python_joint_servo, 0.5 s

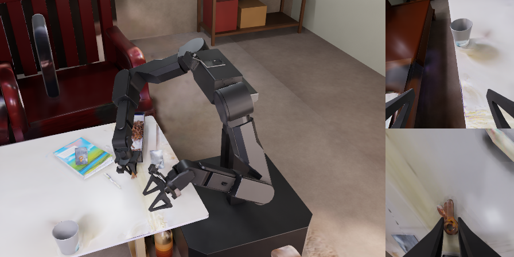R joints -60 26 100 -89 -77 -5 67, 462 -66 17, -19 10 -98, 86 -47 -21, 18. L joints -11 -17 10 129 12 -2 -61, 465 299 183, 85 7 -53, -1 -99 -15, 99. Torso joints 220. Base. Camera 652 1352 1214, -26 -78 -56, -95 31 0
right.servo_j([-1.051, 0.455, 1.742, -1.562, -1.336, -0.084, 1.172])
right.gripper.move(0.018)
left.servo_j([-0.200, -0.298, 0.176, 2.251, 0.214, -0.029, -1.062])
left.gripper.move(0.099)
torso.move(0.220)
base.move(0.000, 0.000, 0.000)

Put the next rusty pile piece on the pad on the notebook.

right.servo_j([-1.062, 0.465, 1.742, -1.592, -1.345, -0.094, 1.187])
right.gripper.move(0.013)
base.move(0.000, 0.000, 0.001)
